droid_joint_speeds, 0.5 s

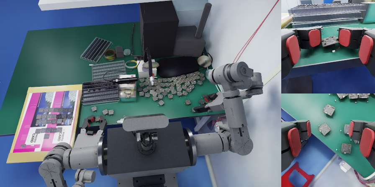R joints 30 96 22 108 -96 -83 45, 368 -462 110, 33 27 -90, 63 -78 -1, 106. L joints 135 95 -79 -97 6 -22 8, 391 345 26, 95 -17 -24, -19 -98 -7, 14. Camera -160 24 1284, 50 -3 -87, -10 -99 -2

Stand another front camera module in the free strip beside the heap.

[0.00, 0.00, 0.00, 0.00, 0.00, 0.00, 0.00, 0.00, 0.10, -0.01, 0.02, -0.21, 0.03, 0.11, -0.01, 0.95]
